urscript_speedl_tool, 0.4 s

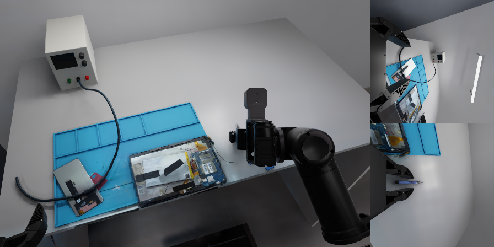R 169 642 508, -2 74 67, 100 0 2, 32. L -330 509 236, -1 27 96, 100 2 0, 94. Camera 659, 0 76 65, 100 0 0

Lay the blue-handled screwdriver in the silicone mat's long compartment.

speedl(in_tool([0.008, -0.005, 0.000, 0.01, 0.02, 0.02]), a=5) # right
rq_move(169) # right
speedl(in_tool([0.000, 0.000, 0.000, 0.00, 0.00, 0.00]), a=5) # left
rq_move(0) # left
